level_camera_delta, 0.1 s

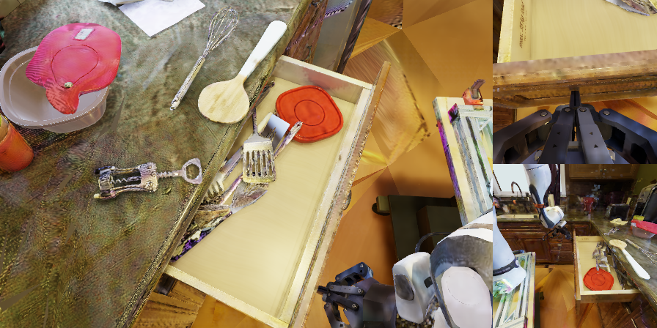R 137 610 51, -53 80 28, 49 2 87, 0. Camera 514, 0 89 45, 100 0 0

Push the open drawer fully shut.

R450504517506501505499
